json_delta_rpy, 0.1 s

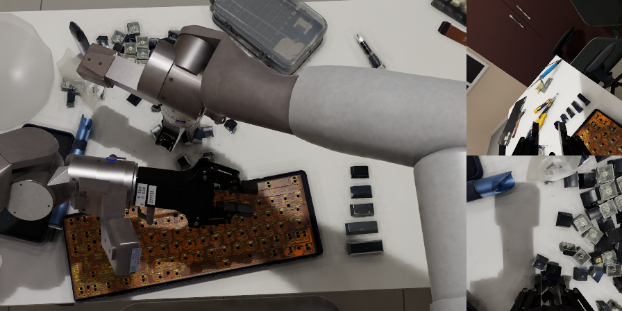R 430 60 14, 6 9 -99, 86 -50 1, 21. L 292 -35 161, -13 -98 -15, -68 19 -71, 26. Camera 100 -12 1084, 26 -1 -97, -4 -100 0

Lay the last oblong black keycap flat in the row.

{"right": {"position": {"x": -1.7, "y": -3.7, "z": 11.7}, "rotation": {"roll": 0.0, "pitch": 0.2, "yaw": 1.3}, "grip": 0.16}, "left": {"position": {"x": -2.6, "y": 16.4, "z": 2.1}, "rotation": {"roll": -0.1, "pitch": 0.0, "yaw": -0.1}}}
